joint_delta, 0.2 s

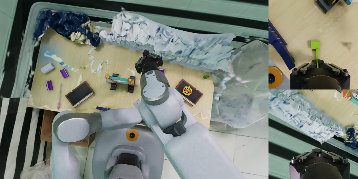R joints -101 -78 75 83 -28 36 -22, 661 4 464, 69 16 -71, -42 89 -21, 0. L joints 146 85 -85 -90 148 -33 -50, 399 -52 13, 1 2 -100, 75 -66 0, 6. Camera 473 15 987, 6 2 -100, 15 -99 -1

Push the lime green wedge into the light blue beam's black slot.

L461475453474513486436494
